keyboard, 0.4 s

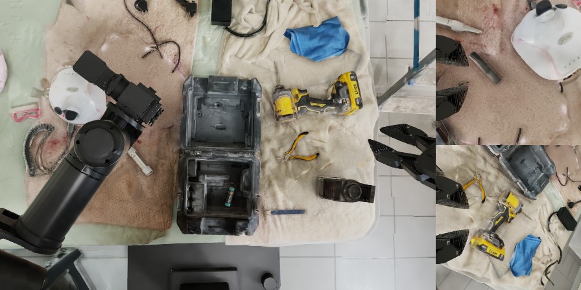R 373 672 71, -37 82 43, 76 0 65, 33. L -155 797 149, -15 98 13, 61 -1 79, 29. Camera 860, 4 100 8, 100 -4 0

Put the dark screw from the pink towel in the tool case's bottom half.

L> d21 r2 k4 q21 l9 x1
